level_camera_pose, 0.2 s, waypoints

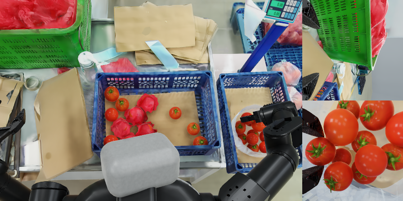R 501 1293 440, -21 95 22, -94 -14 -30, 61. L -487 888 356, 33 26 91, 94 -1 -34, 92. Camera 1397, 1 92 38, 100 -1 0
R625823360479595522406486470061 L378722339533526591594499466092

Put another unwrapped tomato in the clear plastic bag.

R625823360479595522406486470060
